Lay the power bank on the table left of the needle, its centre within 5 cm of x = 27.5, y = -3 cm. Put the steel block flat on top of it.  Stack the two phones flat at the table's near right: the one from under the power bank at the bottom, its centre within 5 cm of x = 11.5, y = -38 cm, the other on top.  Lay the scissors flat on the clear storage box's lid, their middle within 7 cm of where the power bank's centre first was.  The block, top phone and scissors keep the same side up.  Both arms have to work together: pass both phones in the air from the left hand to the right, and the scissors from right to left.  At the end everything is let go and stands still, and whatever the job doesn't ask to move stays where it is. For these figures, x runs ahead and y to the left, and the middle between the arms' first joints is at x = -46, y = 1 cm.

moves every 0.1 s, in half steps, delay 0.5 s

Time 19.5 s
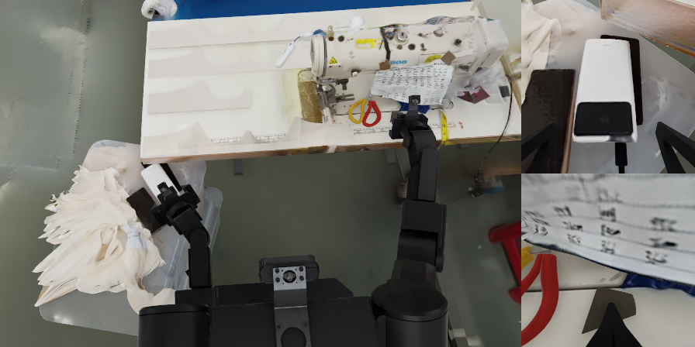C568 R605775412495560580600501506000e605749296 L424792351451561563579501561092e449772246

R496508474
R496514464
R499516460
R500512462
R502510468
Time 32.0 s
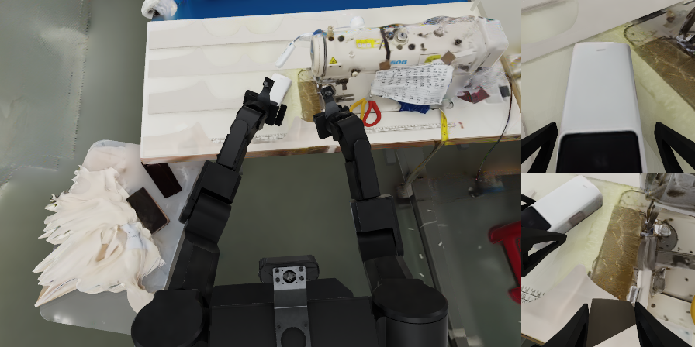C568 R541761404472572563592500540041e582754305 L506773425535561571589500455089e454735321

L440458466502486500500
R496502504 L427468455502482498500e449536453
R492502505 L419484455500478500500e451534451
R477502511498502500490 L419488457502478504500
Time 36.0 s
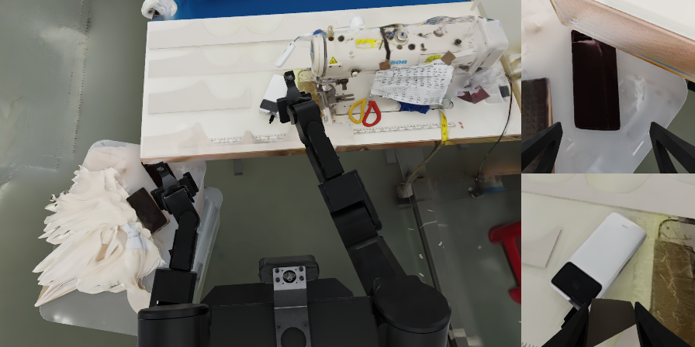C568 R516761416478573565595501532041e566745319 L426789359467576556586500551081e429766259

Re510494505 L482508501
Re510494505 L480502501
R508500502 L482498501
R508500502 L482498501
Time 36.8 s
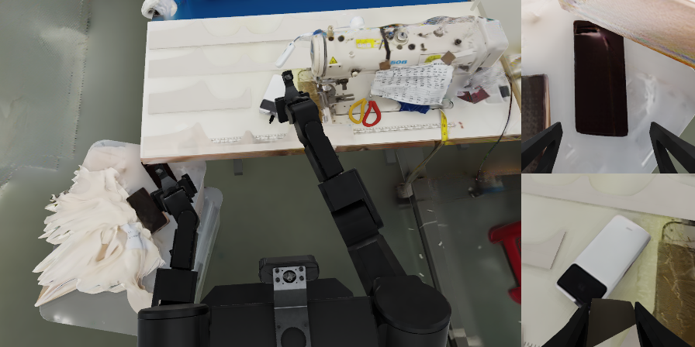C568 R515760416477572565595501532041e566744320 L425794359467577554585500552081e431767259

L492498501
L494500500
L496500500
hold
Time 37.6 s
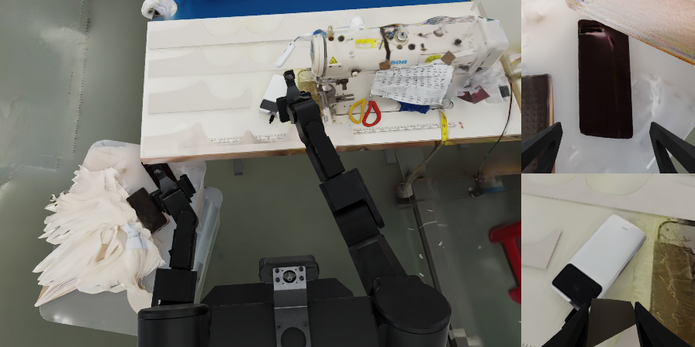C568 R516760417478572565595501532040e567743320 L423795359466577553584500554081e431767259

R463508522 L480534527
R448514523 L487532519
R435516520 L493526512
R443524514 L498516508
R455530511 L501510508
R468536504e481482513 L503504508
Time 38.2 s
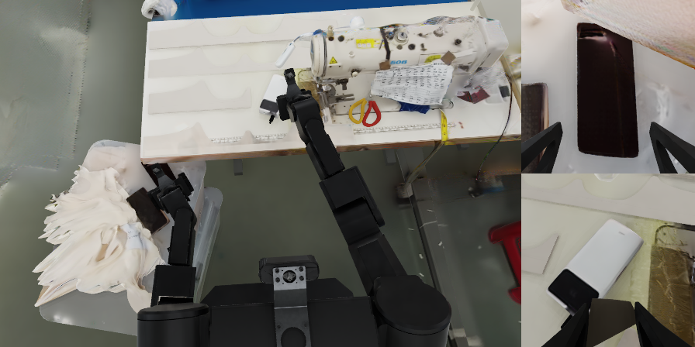C568 R516760419479572567595500531040e566742322 L420799362465576554584500554081e431766261

R472536498e487486511 L506502504
R478526497 L506502502
R486522497 L506502502
R484514497 L508502502500500498465
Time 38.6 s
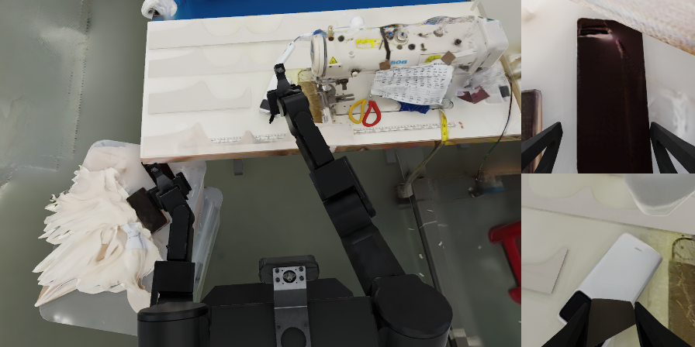C568 R509762424478571567595500531040e560737326 L418803364464577553584501554081e431766263

R480512495 L508502502500500498465
R478506495 L506502502500500498478
R478504493 L506502500500500498481
R476502493500498502520 L506502500498500498481
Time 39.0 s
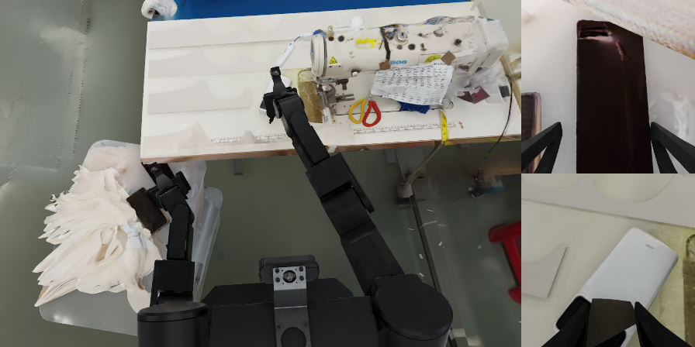C568 R507767425479572566595499531040e559735328 L417803365464576554584501554081e431766263

R476502493500498502520 L506502500500500500481
R476502493498496502517 L506502502
R476502493 L504502500
R480502495
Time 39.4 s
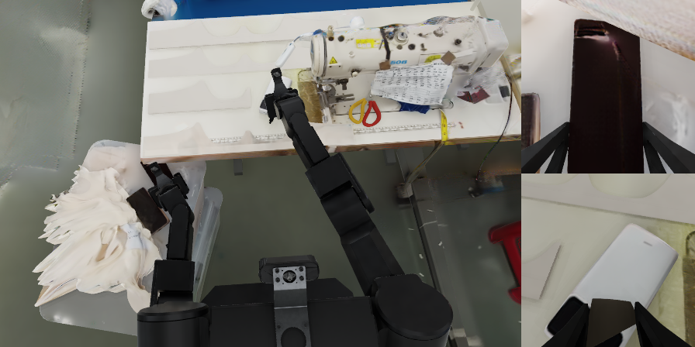C568 R508769426479572566595499530040e559735328 L418803365464576554584501554065e431766263

R486502495
R496502498
L504492496
L504482492
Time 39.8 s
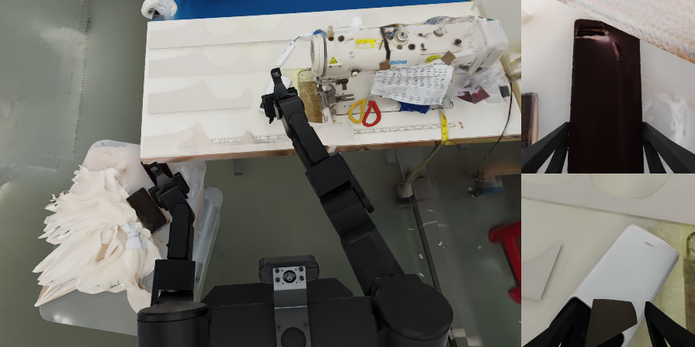C568 R507769425479572566595499531059e559735328 L418803365464576554584501555065e431766264

R502494496 L513466483500504500490
R502486492 L518450475504508500490
R507470480e528508494 L523452457508518502490
R514452475e539514490 L523456449510524505490
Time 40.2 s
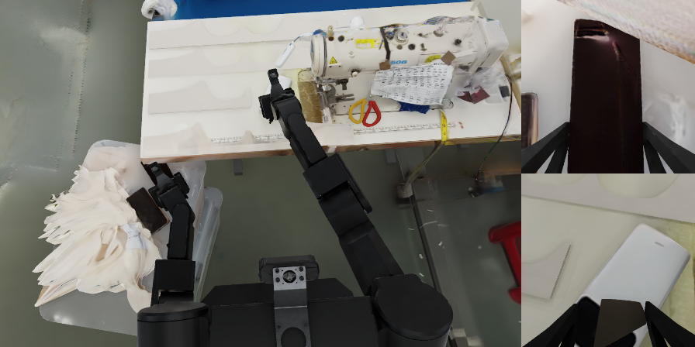C568 R505769425478572566595500532059e558735328 L418803365464576554584501555065e431766263

R526454464508494499506 L516462439508526504490
R539470454506492500506 L516462441508526504490
R544486441506488500511 L519456453508528506490
R542486437508484502509 L524454461508532504490
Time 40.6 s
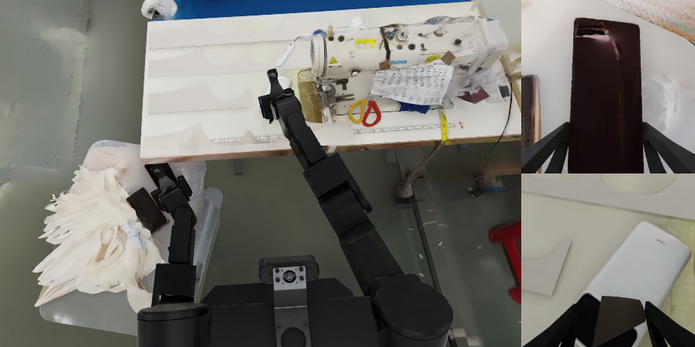C568 R505769424478573564595500532059e558735328 L421802361467580551584500554065e431766261

R538484432508482502513 L526452474508534504490
R540484432508482500509 L521446483510536505490
R538482430508482502513 L524444498510538503490
R540484430506484502509 L524442503508540506490
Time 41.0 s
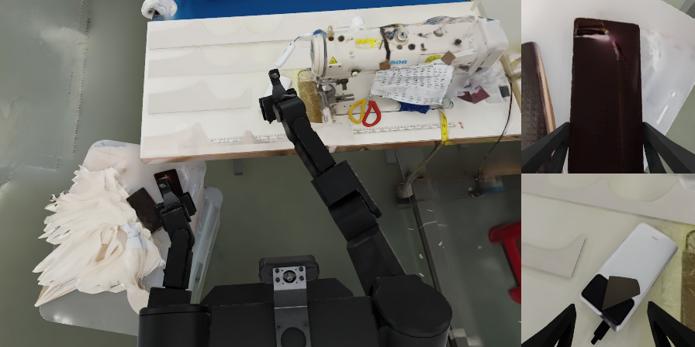C568 R506760416474572564593501536065e565739324 L428800348477579556593500537065e426766246

R539486428504484500513 L528444508508542504490
R538486430506484500509 L529444510508542504490
R534484430506484500510 L525440516510542505490
R535488428504486500506 L527438518510542503490
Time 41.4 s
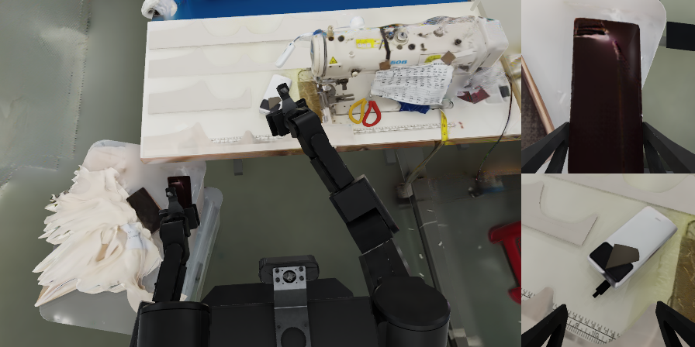C568 R511758404465570562587501549080e577746316 L434797341492579560599498515065e419762238

R531488426502486500500 L525440516510542505490
R529488426502486498500 L527442514508542504490
R525488425502486498500 L529444512508542504490
R523488423502486498500 L527446512508542504490
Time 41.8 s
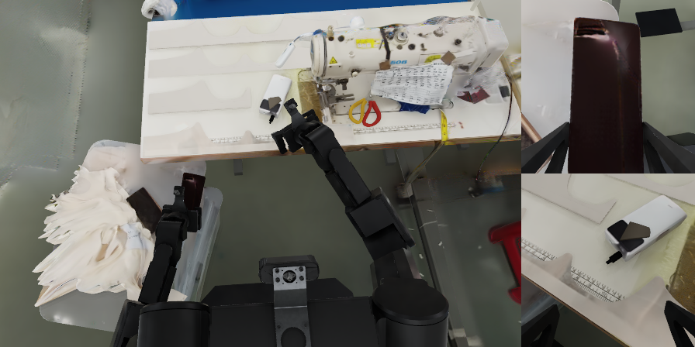C568 R515756390456568558580501560095e587749309 L441792341509579560599498487065e410756239

R521488423502486496500 L525452510506542504490
R519490421500486496500 L521456511504540504490e471470546
R516492441502490498500 L519464513504538504490e477472549
R515494459502494498500 L521466515504538504490
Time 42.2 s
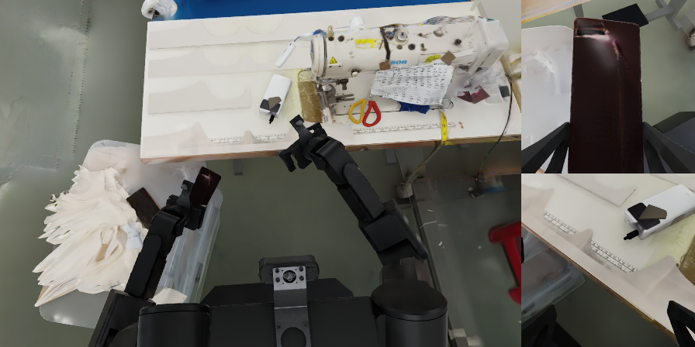C568 R518754377450569553573501568099e596751301 L448785343527578556591497460065e402750245

R516496469500496498500e531488488 L523470517504538504490
R516496471502496498500e535484490 L521470521504538504490
R516500469502494494500 L525476522502538504490
R510498467500494496500 L525478524502536504490
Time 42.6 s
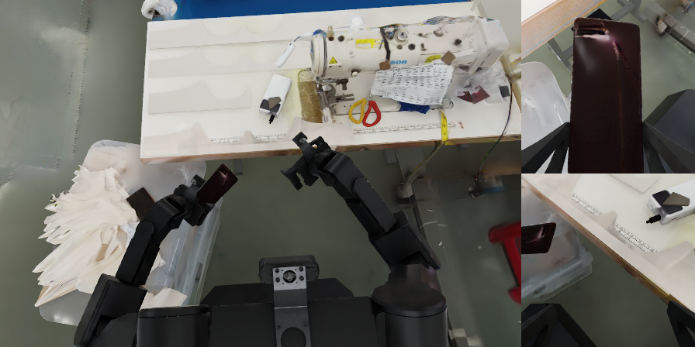C568 R520753363446570547566501575099e602752296 L456777344543577547575498434065e397745253

R506500468 L530480526502536502490
R510502469500496498500 L536482528502538502490
R512504471498496498500e531484492 L548484529500538500490
R514502473498496498500e532480494 L548484531500538500490
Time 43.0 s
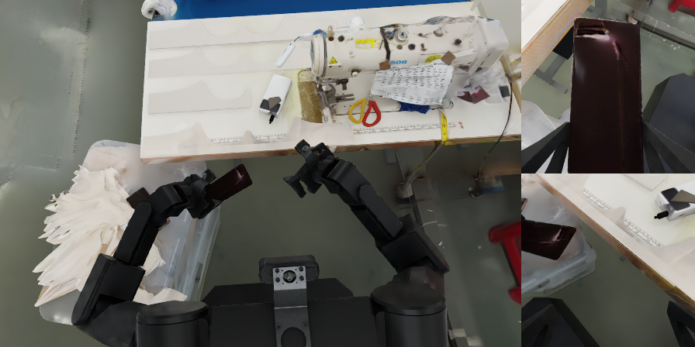C568 R521752358444570546564500577099e605751293 L464772346555576533553499415065e395741265

R513502483502496494500 L544484531500538500490
R509496491 L542484533500536500490
R506498492 L542486533500536500490
R508498495 L544486533500536500490
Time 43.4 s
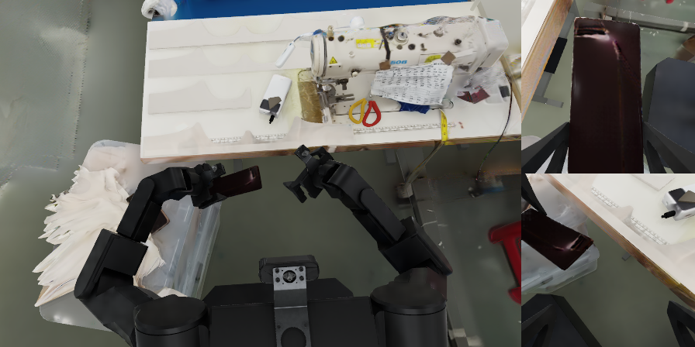C568 R520751354443570544561501579099e607750292 L470769350561577517528500404065e397737280

R508498495 L544486533500536500490
R508498495e520482503 L544484533500536500490
R506498496e520482505 L544484533498536500490
R506500496 L540486531498532500490
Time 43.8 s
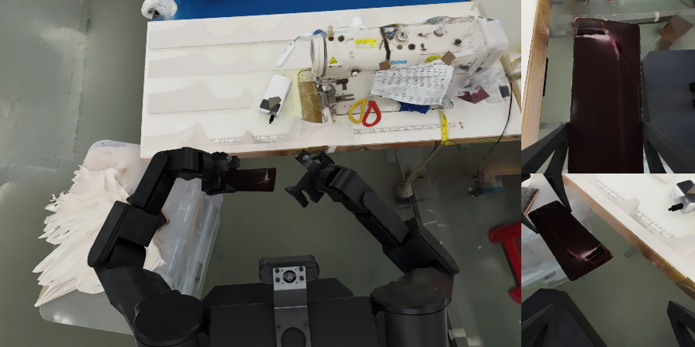C568 R521752352443571542560501580099e610748292 L479767354563577499499500400065e405732297

R500492502 L524492526500518502490
R498494502 L509480519502518502490
R498496502 L509488517502520504490e527418544
L520486507500520500490e536432538
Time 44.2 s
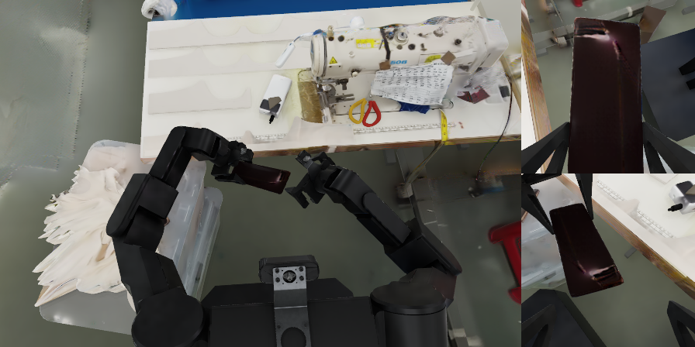C568 R522752351443571542560500580099e611748292 L488764359561577481470501405065e416725313

Re510488507 L525484510504518500490
Re510488507 L516488503500514500490
R504502498 L512494503500512502490
L512490507502512500490
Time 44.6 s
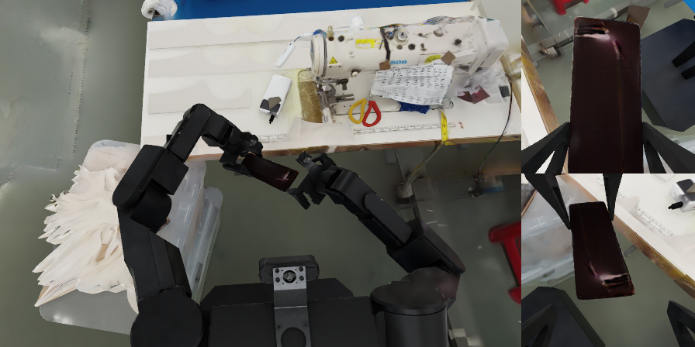C568 R522752351444571542560500580099e612746292 L493764363558577471456499410065e424710325

L511490509502512500490e535434522
L506492506502510502490e531438518
L492496505503506508490
L494498504
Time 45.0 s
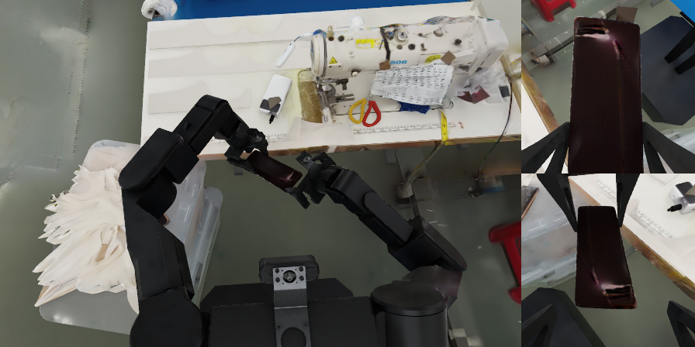C568 R522752351443571542560500580099e613745293 L497762365554576465447499415065e431700331

L496500500
L496500498
L496498498
L498498498
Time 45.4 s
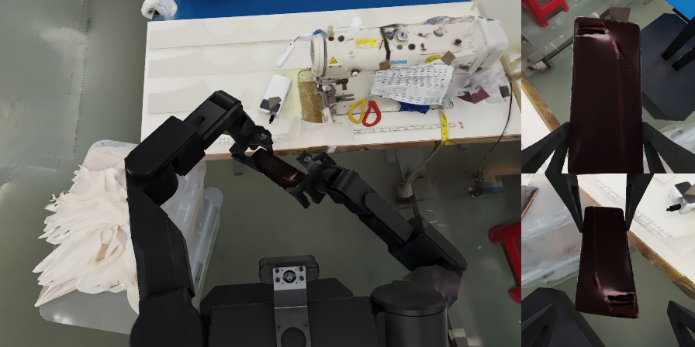C568 R522752351444571543560499580099e613745293 L500761366552577462441500419065e437691335

L496498498
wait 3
R492510503
R484520507500502500500
R475530510
R471530514498504502500
R473528512
R479526513
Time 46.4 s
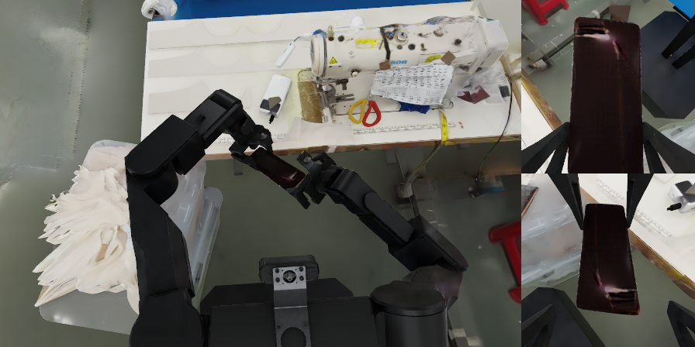C568 R522752351443571542560499580099e613745294 L500761366551577462441500419065e437691335

R483524511
R481524511
R481520509
R483518509
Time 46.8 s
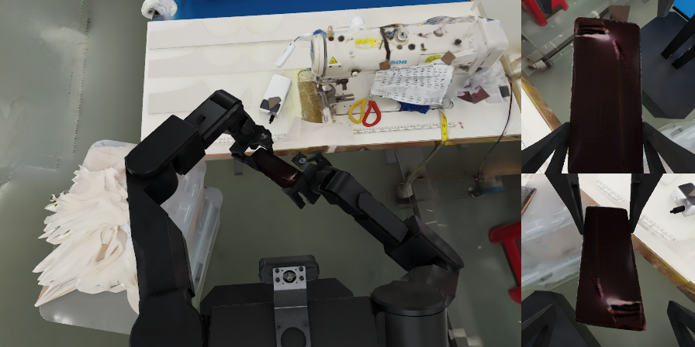C568 R519754352444570544560498580099e611746294 L500761366551577462441500420065e437691335

R485516509
R483516511
R485512509
R488510505
